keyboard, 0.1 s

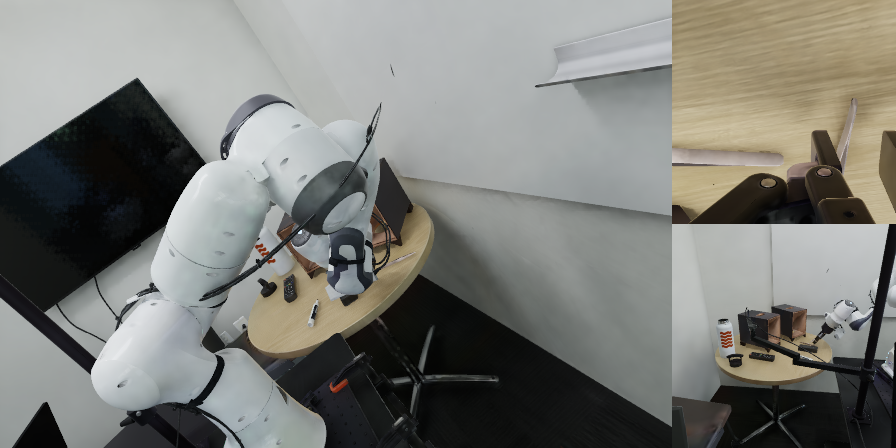R -243 543 965, 5 83 56, -100 0 8, 25. Camera 579, -22 34 92, 84 54 0

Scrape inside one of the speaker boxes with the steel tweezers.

> f3 w1 x1
